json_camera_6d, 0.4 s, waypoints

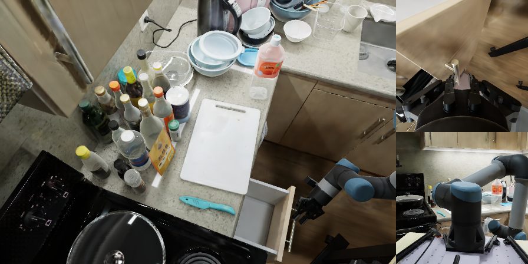R 422 359 1055, -57 78 24, 81 49 31, 35. Camera 901, -1 -47 -88
{"arm": {"position": [0.422, 0.359, 1.055], "rotation": [-0.125, -0.377, 0.918, 0.811, 0.494, 0.314], "gripper": 0.035}}

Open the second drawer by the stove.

{"arm": {"position": [0.449, 0.365, 1.050], "rotation": [-0.134, -0.346, 0.929, 0.820, 0.487, 0.299], "gripper": 0.035}}
